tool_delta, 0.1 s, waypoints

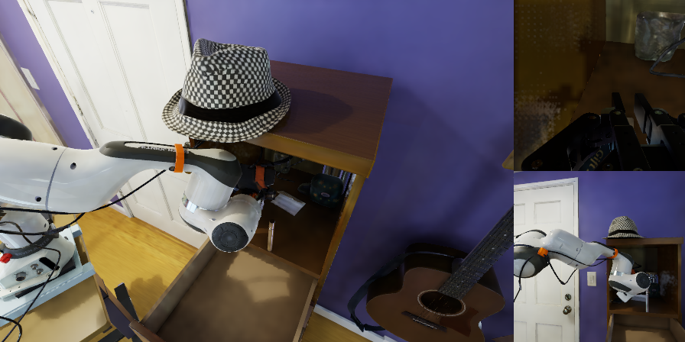R 9 533 581, 17 41 90, 98 4 -21, 18. Camera 202, 1 64 77, 100 -1 0

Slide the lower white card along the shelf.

R494507516500500500501
